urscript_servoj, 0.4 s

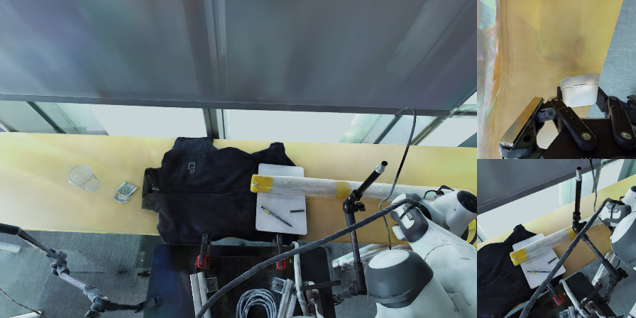R joints -67 69 19 -70 -25 137 -144, 432 -596 31, 2 -1 -100, -98 -20 -1, 53. Camera 145 13 1029, 50 3 -87, 6 -100 0
servoj([-1.1776, 1.2040, 0.3282, -1.2208, -0.4288, 2.3830, -2.5139])
rq_move(102)

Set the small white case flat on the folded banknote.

servoj([-1.1930, 1.1214, 0.3364, -1.3003, -0.4256, 2.3526, -2.5079])
rq_move(218)
